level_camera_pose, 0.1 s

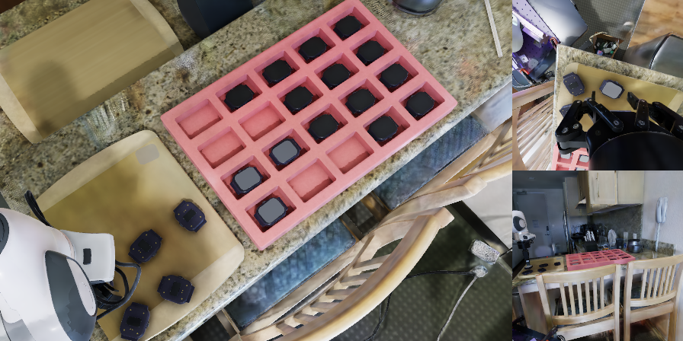R -274 793 97, 2 100 1, -78 1 62, 76. Camera 848, 0 94 35, 100 0 0
R432698274502600501422501562076

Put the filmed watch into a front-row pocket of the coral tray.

R430698274500600500439500579075
